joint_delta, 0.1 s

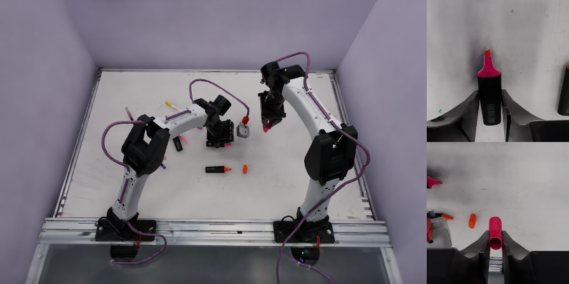R joints 18 108 103 -74 0 17, 342 -183 167, 16 5 -99, 3 -100 -4, 15. L joints -40 126 98 -45 17 48, 339 -14 33, 1 -39 -92, -100 1 -1, 26. Camera -157 2 954, 48 1 -88, 1 -100 0

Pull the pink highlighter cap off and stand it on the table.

R500505508484523511485 L497513500502499493474
